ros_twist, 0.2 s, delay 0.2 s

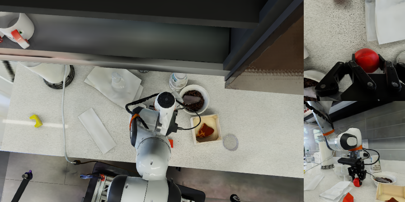R 459 29 22, 0 0 -100, -9 100 0, 54. Camera 232 20 1462, 19 5 -98, 27 -96 0

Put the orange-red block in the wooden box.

twist: {linear: {x: -0.001, y: -0.004, z: 0.235}, angular: {x: 0.00, y: 0.00, z: 0.00}}
gripper: {position: 0.014}
